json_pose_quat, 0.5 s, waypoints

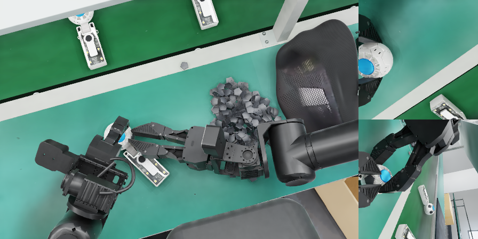R 313 96 50, 43 86 -26, 85 -48 -19, 18. L 329 136 32, 39 -21 -89, 69 -58 44, 58. Camera 157 40 1043, 17 -4 -98, -25 -97 0
{"right": {"position": [0.313, 0.096, 0.050], "rotation": [0.369, -0.714, -0.349, -0.483], "gripper": 0.018}, "left": {"position": [0.329, 0.136, 0.032], "rotation": [0.187, 0.878, 0.419, 0.135], "gripper": 0.058}}

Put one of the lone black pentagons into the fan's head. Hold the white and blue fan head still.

{"right": {"position": [0.317, 0.104, 0.049], "rotation": [0.368, -0.714, -0.349, -0.483], "gripper": 0.011}, "left": {"rotation": [0.186, 0.878, 0.419, 0.136], "gripper": 0.017}}
